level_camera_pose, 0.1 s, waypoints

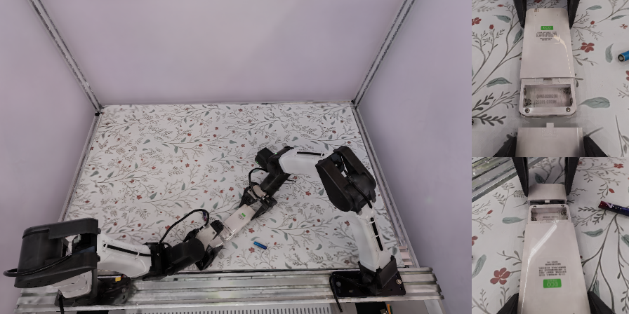R 47 869 353, -62 56 -55, -67 -1 75, 54. L -64 870 251, 58 64 51, 66 0 -75, 54. Camera 889, 1 83 55, 100 -1 0
R512717338438556445433499575054 L484718313558564551566500425054

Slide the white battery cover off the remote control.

R512717338437555445434498575014 L478718309557563553568501426013
